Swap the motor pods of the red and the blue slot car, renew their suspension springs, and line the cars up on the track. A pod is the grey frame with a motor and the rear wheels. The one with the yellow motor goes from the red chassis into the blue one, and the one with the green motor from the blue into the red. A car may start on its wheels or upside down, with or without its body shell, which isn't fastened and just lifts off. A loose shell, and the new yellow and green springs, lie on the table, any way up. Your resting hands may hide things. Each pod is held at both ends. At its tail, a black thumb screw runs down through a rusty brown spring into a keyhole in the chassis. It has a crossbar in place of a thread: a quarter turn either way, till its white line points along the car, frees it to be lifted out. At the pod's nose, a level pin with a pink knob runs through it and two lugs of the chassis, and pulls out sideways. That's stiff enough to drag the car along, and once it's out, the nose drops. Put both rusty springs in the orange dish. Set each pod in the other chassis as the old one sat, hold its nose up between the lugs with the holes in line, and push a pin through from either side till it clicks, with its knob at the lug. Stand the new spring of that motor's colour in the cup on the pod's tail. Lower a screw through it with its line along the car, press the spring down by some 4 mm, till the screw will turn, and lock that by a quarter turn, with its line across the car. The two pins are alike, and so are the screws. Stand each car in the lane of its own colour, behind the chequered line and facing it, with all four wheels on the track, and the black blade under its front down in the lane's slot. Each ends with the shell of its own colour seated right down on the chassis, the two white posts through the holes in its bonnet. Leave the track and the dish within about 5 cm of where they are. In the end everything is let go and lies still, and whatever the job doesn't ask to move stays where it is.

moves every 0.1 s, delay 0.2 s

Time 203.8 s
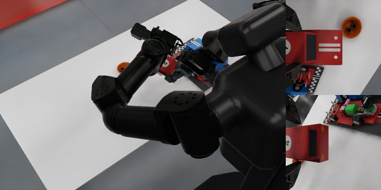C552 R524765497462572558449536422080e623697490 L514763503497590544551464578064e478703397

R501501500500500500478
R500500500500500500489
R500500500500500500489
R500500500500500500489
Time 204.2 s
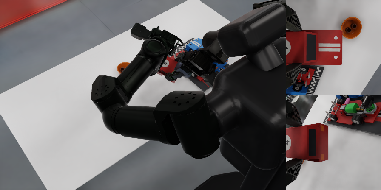C552 R524765497462572558448536422064e623697490 L514763502497590544551464578064e478703397

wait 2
L500500500500500500521
L500499500500500500521
L500500500500500500517
L500500500500500500508
L500494496
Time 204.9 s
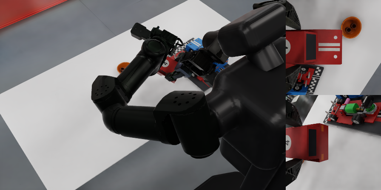C552 R524765497462572558449536422064e623697490 L514763503497590544551464578079e478703396

L500487493
L500477489
L500470486
L500472488e487485495
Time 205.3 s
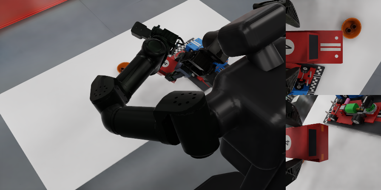C552 R524765497462572558449536422064e623697490 L514759500496590544551464578084e476702396

R508488504496502501490 L499485494e489485499
R517477508493505501490 L498495498
R524478517493507503490 L499500498
R528489518492507503490
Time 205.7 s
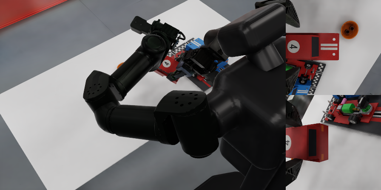C552 R527764497463575555447532421064e626696490 L515750497497589545551463578084e472698394

R533496518492507502490 L499501498e495490501
R533497517491508502490 L499501498e495488502
R534498517489510502490
R526497515492508501490
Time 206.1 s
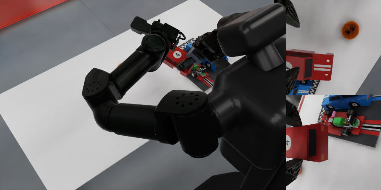C552 R539760503466581548439520423064e639689491 L515750497497590544551463578084e472696394

R525499515492508501490
R524501513491509501490
R523501516493509501490 Le496487503
R515506510495506501490 Le495486503
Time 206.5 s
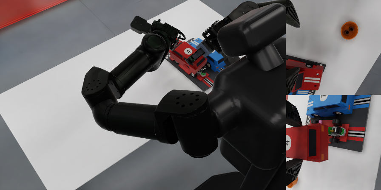C552 R550761507470587539430508429064e649684489 L514750497496590544551464578084e471695395

R511509508496504500490 L498499501
R507510504497503500490
R506508504498503499490
R505507502
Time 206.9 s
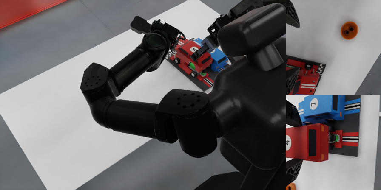C552 R556763511472590535425502434064e653682487 L514750497496590544551464578084e470692395

R504507502498501500490 Le497489502
R504507502498502500490 Le497489502
R506507503 L498499500
R505506502499502500490
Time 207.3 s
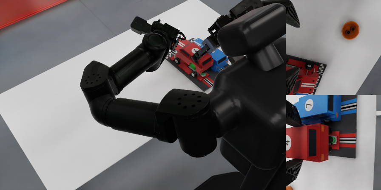C552 R557766512474591533423501436064e654682487 L515750497497590544551463578084e470690396

R503503502
hold
hold
hold
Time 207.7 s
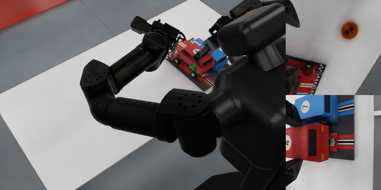C552 R559768512474591532422500438064e654682487 L514750497497590544551464578084e469689396

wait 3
R500501500
R500502501
R500506501499499500490
R500510501
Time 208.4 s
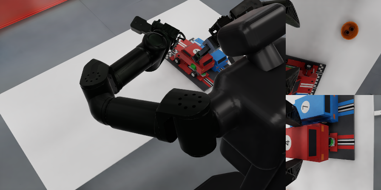C552 R558768513474591532421500438064e654682487 L514750497497590544551463578084e469689396

R500516501
R500519499
R501514498
R500511498
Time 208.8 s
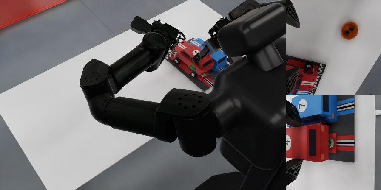C552 R558772514474591532422500438064e653683487 L514750497497590544551463578084e469689396

R499511499
R500512498
R500509498
R499507499
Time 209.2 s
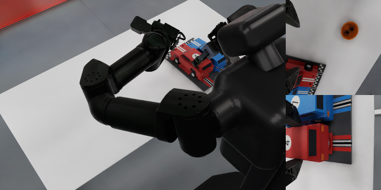C552 R559777514474591532422500438064e653685487 L514750497497590544551463578084e469689396

R499507499
R500507498
R500507498
R499506499
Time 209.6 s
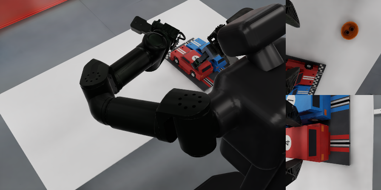C552 R559780514474591532422500438064e652686487 L514750497497590544551463578084e469689396

R499504499
R499502499
R499501499500500500517
R499501499500500500517
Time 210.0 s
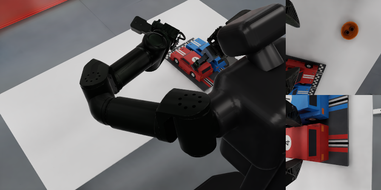C552 R559781513474591532422500438064e652687487 L514750497497590544551463578084e469689396

R500501499500500500514
R500501499500500499507
hold
hold
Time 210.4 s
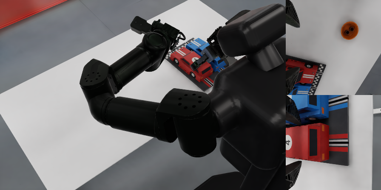C552 R559781513474591532422500438079e651687487 L514750497497590544551463578084e469689396

hold
hold
R503493497
R504485495
R504469495
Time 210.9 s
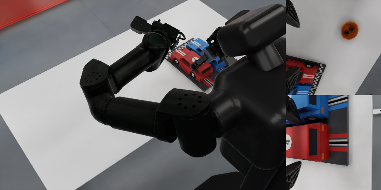C552 R559781513475592531422500438080e652687487 L514750497497590544551463578084e469689396

R503456496
R501446500
R499442502
R497460505
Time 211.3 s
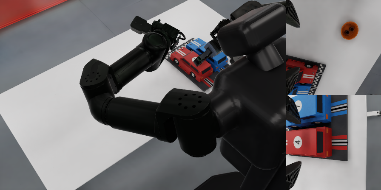C552 R561769510476592530422500438080e655682486 L514750497497590544551463578084e469689396

R497481505
R500495500
R500497500
R500499501
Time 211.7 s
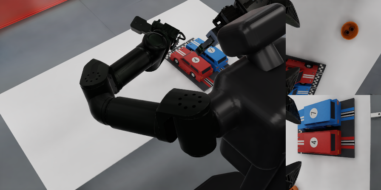C552 R561756511475592531422500438080e657677486 L514750497497590544551463578084e469689396

R500499501
hold
hold
hold
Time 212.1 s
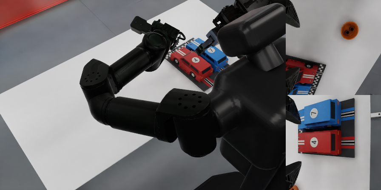C552 R561756510475592531422500438080e657677486 L514750497497590544551463578084e469689396

hold
hold
hold
hold
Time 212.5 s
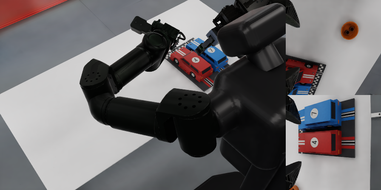C552 R561756511475592531422500438080e657677486 L514750497497590544551463578084e469689396

hold
hold
hold
hold
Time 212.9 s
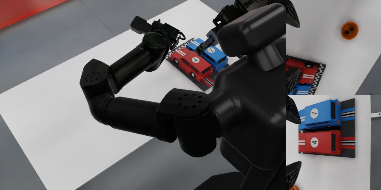C552 R561756511475592532422500438080e657677486 L514750497497590544551463578084e469689396

done
